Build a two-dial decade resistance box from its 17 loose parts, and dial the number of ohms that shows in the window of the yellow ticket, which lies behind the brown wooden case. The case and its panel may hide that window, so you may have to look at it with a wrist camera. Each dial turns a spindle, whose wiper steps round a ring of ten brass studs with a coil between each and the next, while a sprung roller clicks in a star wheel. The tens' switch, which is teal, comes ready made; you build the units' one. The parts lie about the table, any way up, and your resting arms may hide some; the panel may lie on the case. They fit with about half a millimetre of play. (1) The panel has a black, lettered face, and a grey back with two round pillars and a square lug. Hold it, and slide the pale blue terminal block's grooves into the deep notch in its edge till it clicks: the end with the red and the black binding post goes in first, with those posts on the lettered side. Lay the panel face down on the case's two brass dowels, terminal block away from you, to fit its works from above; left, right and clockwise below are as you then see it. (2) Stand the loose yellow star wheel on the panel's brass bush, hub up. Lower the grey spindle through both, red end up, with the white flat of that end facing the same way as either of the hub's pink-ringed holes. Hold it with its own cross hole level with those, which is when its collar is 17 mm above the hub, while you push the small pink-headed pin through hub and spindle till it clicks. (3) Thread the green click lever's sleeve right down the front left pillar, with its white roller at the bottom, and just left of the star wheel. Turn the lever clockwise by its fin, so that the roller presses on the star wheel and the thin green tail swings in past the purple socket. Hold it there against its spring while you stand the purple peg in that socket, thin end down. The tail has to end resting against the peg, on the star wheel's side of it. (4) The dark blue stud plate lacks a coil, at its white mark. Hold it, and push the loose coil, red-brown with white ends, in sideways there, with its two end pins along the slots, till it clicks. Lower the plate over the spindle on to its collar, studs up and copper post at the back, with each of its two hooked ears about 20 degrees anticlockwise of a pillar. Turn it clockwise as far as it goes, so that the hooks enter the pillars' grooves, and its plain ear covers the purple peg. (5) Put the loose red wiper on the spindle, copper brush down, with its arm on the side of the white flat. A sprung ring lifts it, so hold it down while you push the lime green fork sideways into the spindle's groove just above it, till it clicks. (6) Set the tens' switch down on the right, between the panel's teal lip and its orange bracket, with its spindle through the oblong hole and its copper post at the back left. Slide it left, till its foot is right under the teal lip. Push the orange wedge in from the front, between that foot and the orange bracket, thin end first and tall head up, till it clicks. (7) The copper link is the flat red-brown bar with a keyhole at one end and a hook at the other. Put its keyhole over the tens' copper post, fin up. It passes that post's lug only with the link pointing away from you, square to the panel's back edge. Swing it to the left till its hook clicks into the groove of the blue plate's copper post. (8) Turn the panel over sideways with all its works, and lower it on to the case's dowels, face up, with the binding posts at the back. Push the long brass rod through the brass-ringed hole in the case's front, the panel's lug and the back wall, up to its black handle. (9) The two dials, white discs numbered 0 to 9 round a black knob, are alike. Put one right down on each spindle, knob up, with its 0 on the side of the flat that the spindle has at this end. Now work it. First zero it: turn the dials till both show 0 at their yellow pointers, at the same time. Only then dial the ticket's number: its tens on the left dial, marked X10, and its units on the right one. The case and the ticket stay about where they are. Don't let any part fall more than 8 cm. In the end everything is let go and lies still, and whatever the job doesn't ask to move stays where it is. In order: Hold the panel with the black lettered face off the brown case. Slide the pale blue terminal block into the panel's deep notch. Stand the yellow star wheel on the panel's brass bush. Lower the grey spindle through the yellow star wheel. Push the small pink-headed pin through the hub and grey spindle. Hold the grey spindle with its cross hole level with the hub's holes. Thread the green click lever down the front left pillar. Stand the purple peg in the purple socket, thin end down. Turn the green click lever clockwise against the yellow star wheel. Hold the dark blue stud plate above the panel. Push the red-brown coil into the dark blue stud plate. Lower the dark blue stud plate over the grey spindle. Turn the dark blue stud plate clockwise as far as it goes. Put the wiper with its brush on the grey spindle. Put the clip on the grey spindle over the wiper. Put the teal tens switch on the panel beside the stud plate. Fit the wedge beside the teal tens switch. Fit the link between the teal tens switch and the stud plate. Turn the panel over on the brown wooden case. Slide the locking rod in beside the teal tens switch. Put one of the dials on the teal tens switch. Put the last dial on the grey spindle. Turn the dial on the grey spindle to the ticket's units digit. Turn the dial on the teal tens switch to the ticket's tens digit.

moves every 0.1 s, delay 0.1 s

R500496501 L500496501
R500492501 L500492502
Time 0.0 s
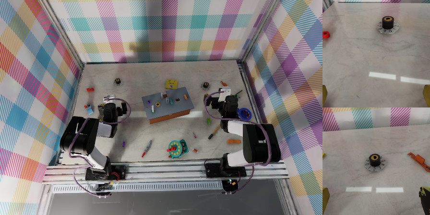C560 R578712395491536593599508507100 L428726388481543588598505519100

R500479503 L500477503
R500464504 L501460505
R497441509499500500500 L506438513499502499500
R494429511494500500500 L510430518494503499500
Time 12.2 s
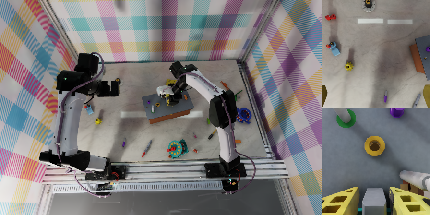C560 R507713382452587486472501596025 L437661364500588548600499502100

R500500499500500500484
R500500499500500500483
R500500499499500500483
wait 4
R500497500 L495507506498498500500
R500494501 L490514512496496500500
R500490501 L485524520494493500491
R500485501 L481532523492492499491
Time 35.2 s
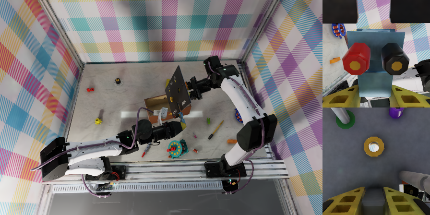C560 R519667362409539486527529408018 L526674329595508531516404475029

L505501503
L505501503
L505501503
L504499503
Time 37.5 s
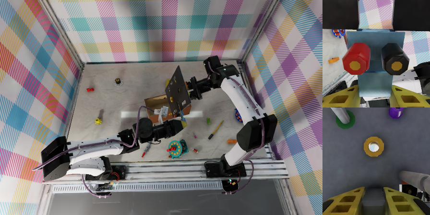C560 R519667362409539486527529408018 L526673330595508531515404478029

L499503500
L499503500
L500503500
L499503499
L498503497
L498503497
L498503498
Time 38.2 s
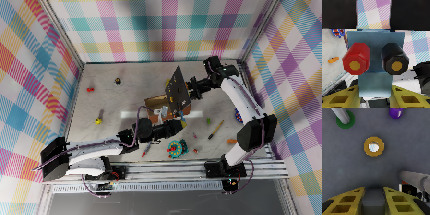C560 R519667362409539486527529408018 L526673329595508530515404478029

L499504499
L499505499
L499505499
L499505499
L500503500
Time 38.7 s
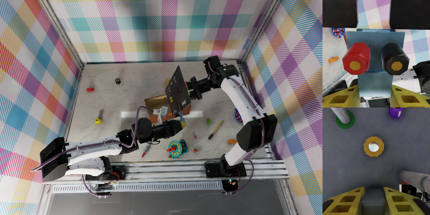C560 R519667362409539486527529408018 L525673329595509530516404478029

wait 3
L499500502501499499490
L499499504
L499498504
L500495503
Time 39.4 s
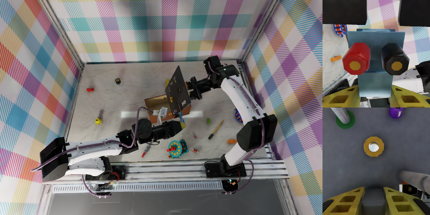C560 R519667362409539486527529408018 L525675329595510530517404478029

L501495502
L501495502
L501495502
L501495502
L501496502
L501497502
L501498501
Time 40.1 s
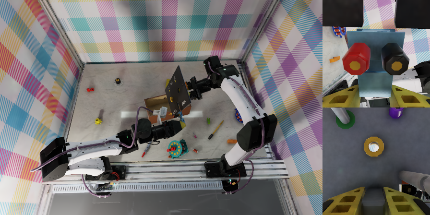C560 R519667362409539486527529408018 L525674329595508531516404478029

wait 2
L503501499
L505502497
L505502496
L505501499
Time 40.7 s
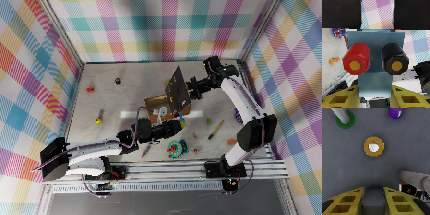C560 R519667362409539486527529408018 L525674330595508531515404477029

L505501502500498500490
L504501502
L504501501
L503499501
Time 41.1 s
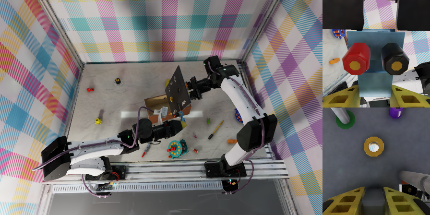C560 R519667362409539486527529408018 L526674330595508531515404477029

L502499501
L502499500
L502499500
L502499500
L502499500
L502498500
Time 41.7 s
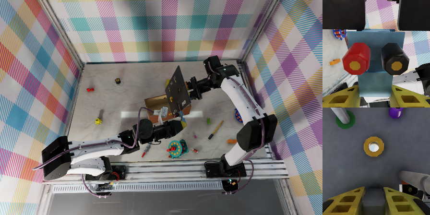C560 R519667362409539486527529408018 L526675330594508533516404477029

L501497500
L501497499
L500498500
hold
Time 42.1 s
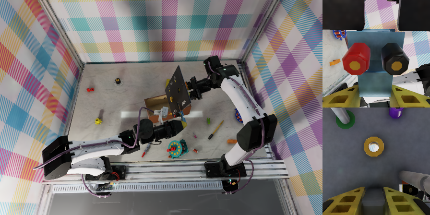C560 R519667362409539486527529408018 L527674330594508533516404477029

hold
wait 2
L499501503
L498500507
L498499508
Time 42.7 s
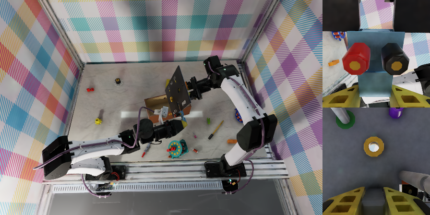C560 R519667362409539486527529408018 L527674330594507533516404477029

L497498509
L497498509
L497499509
L497499510
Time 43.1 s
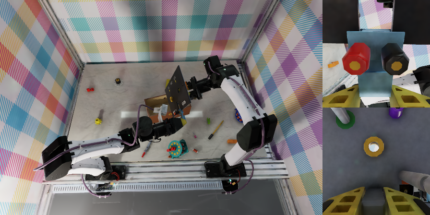C560 R519667362409539486527529408018 L526673332594507532515404477029

L497498511
L497497512
L497497512501499501490
L497497512
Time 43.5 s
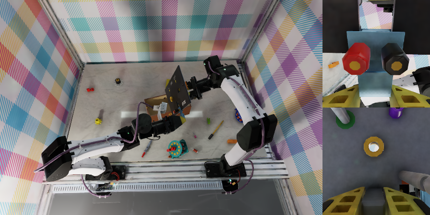C560 R519667362409539486527530408018 L525672335595507531515404477029

L497498512501498501490
R501501499 L496497514
R501501498499499499490 L496497514
R501502497 L496497514501497500490
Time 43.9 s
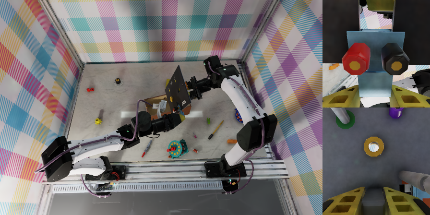C560 R519667362409538486527530408018 L525671337595507532515404477029

R502502495499498499490 L496497514501497500490
R502504494497497498490 L496497516501496500490
R502505493497497498490 L495497518501496500490
R502506493496496498490 L494496520501495500490
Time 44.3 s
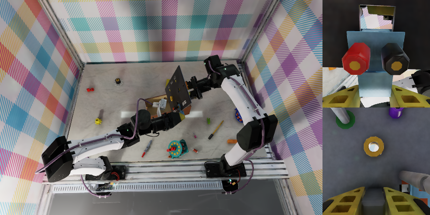C560 R519666362409539486527532409018 L525671337595507530515404476029

R501508492494496498490 L493497521500493500490
R501508491494496499490 L493497521500492499490
R501509490494496499490 L492498520499493499490
R501510490494496499490 L492498520499493500490
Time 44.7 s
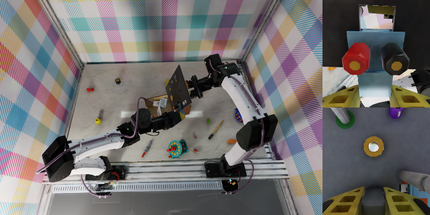C560 R520665363409540487528533410018 L525670338595507529514404475029

R501510491494496499490 L492498520499492499490
R500509491494497499490 L492498520499492499490
R500509491494497499490 L492498521499491499490
R501509491494497499490 L492497520500491499490
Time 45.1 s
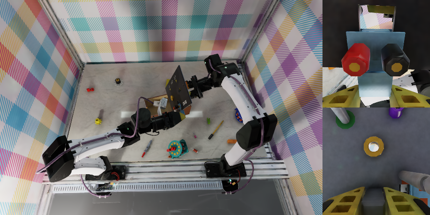C560 R520666363409540486528533410018 L525671337596507528514404475029

R501508491494497499490 L492497520500491499490
R501508491494497499490 L492497520500491499490
R501508491494497499490 L492497519500491499490
R501508491494497499490 L492496519500491499490
R501508491494497499490 L492496520500491499490
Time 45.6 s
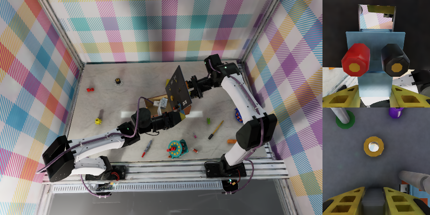C560 R520666363409540486528533410018 L525671338596507528514404475029

R501508491494497499490 L492496520500491499490
R501507491494497499490 L492496519500491499490
R501507491494497499490 L492496519500491499490
R500500500500500500490 L500500500500500500490
hold
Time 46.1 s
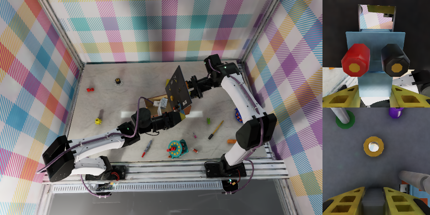C560 R520666363409540486529533410018 L525671338596507528515404475029

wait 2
L501500500501498500490
L502501500503497500490
L502501500504495500490
L502501501504494500490
L501501504504495500490
L499500506504496500490
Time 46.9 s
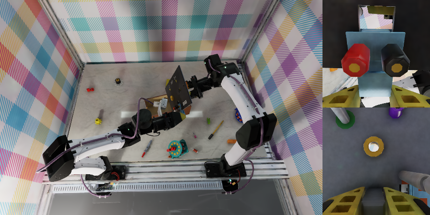C560 R520666363409539485529533410018 L525671338595507532516405475029

L499500506503498500490
L499499507503498500490
L498499507503498500490
L498499508502498500490
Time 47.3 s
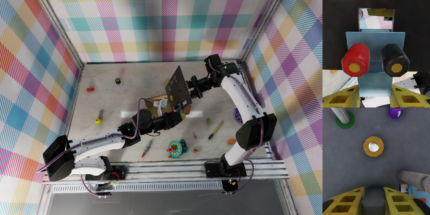C560 R520666363409539485529533410018 L525671338595507532516405474029

L498499507502498500490
L499499506
L499500504
L499500504
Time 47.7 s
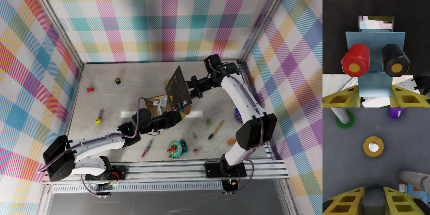C560 R519666363409539485529533410018 L525671339594507532516405474029

L499500504
L499500504
L499500504
L500500504
L500499503
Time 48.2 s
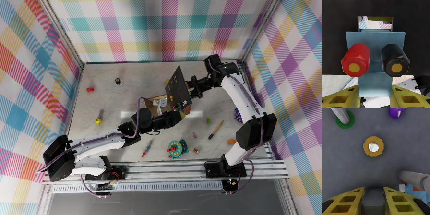C560 R519666363409540486529533410018 L525671339594507532516405472029

L500499503
L499499503
L499499503
L499499503
L499499502
L499499502
L499499502
L499499502
L500499502
L500499502
L499499504
L498498505
L498498507
L497497508500499500490
L497497509
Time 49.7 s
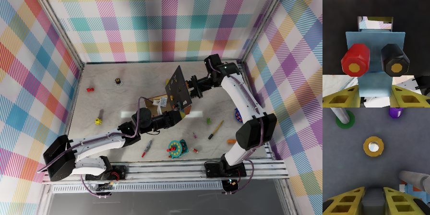C560 R520666363409539486528534410018 L525671340595507532517405472029

R500501498 L497496510
R500501497 L497496510
R500501496 L497496510501498500490
R500501496 L497496508
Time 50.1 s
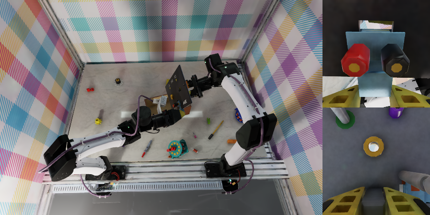C560 R520666364409539487528535411018 L525671341595507531517405472029

R499501495 L497496508
R499501495 L497496507
R499501495 L497496506
R499501495 L497496506
R499501495 L497496506
R500501495 L497496506
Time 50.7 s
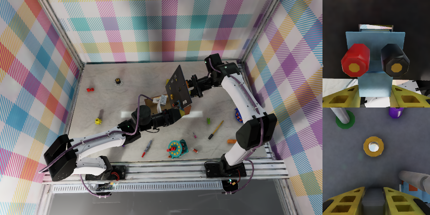C560 R520666364409539487528535411018 L525671342595507531517406472029

R499501495 L498497505
R499501495 L498497505
R500501495 L498497505
R500501495 L498497505
R500501495 L498497505
R500501495 L498497505
R500501495 L498497504
R500501495 L498497504
R500501495 L498497504
R499501495 L498497504
R500501495 L498497504
R500501495 L498497505
R500501494 L498497505501497500490
R500502494 L498497506502496500490
R500502494 L498496506502496499490
R500502493 L498496507502495499490
R500502493 L498496508503495499490
R500502493 L498496508503495499490
R500502493 L498496508503495499490
R500502493 L498496508503495499490
R500502493 L498496508503495499490
R500502493 L498496508502495499490
R500502493 L498496508502495499490
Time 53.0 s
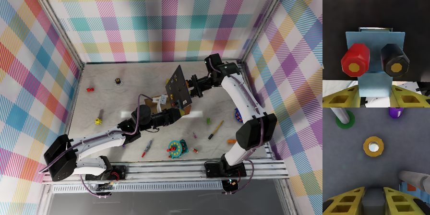C560 R520666364409539487528535411018 L525671342595508531517406471029

R500502493 L498496508502495499490
R500502493 L498496508502495499490
R500502493 L498496507502495499490
R500502493 L498496508502495499490
R500502493 L498496508502495499490
R500502493 L498496508502495499490
R500502493 L498496507502495499490
R500502493 L498496508503495499506
R500502493 L497496510503495499500
R500502493 L497495511503494499500
R500502493 L497495511503494499500
R500502493 L497494512503494499500
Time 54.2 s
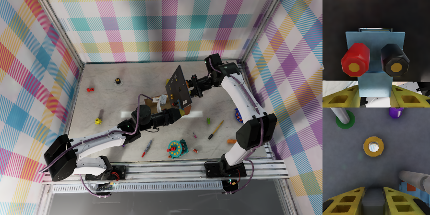C560 R520666364409539487528535411018 L525671342595508531517406471029

R500502493 L496494513503494499500
R500502493 L496494513503494499500
R500502493 L497494513503494499500
R501502492 L497494512503494499500
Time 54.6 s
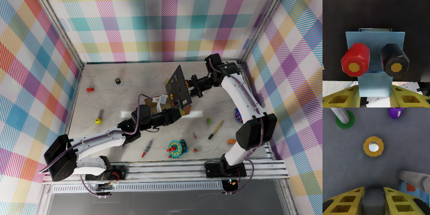C560 R520666364409539487528536411018 L524671342595508532518406470029

R501502492497499499490 L497494512502494498500
R500503492497499499490 L497494512502494498500
R501502492497499499490 L497494512502494498500
R501503492497499499490 L497494512502494498500
R501502492497499499490 L497494512502494498500
R500502492497499499490 L497494512502494498500
R500503492497499499490 L497494512502494498500
R501503492497499499490 L497494512502494498500
R501502492497499499490 L497494512502494498500
R501502492497499499490 L497494512502494498500
R501503491496499499490 L497494512502494498500
R501503491496499499490 L496493513502494498500
R501503490496499499490 L496493513502494498500
R501503489496499499490 L496493514502495498500
R501503489496499499490 L496493514502495498500
R501503489496499499490 L496493513502494498500
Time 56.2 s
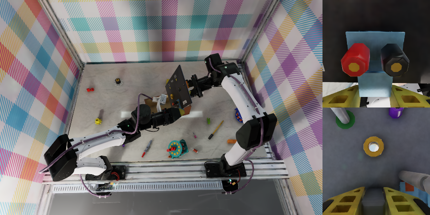C560 R520666364409539488528536411018 L524671343595508532518406470029

R501504489496499499490 L496493513502494498500
R501504488496499499490 L496493512502494498500
R501504488496499499490 L496493512502494498500
R501503488496499499490 L496492513502494498500
R501503489496499499490 L496492513502494498500
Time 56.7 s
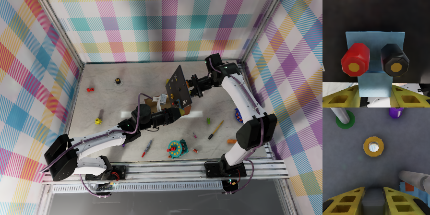C560 R520666365409539488527536411018 L524671343595508531518406470029

R501503489496499499490 L496492513502494498500
R501503489496499499490 L496492513502494498500
R501503489496499499490 L496492513502494498500
R501503489496499499490 L496492513502494498500
R501503489496499499490 L496492513502494498500
R501503488496499499490 L496492513502494498500
R500502495498499500490 L498497506501497499500
R500500501500500500490 L500501499500500500500
L500501499500499500514
L500501499500499500513
L501501496500501500508
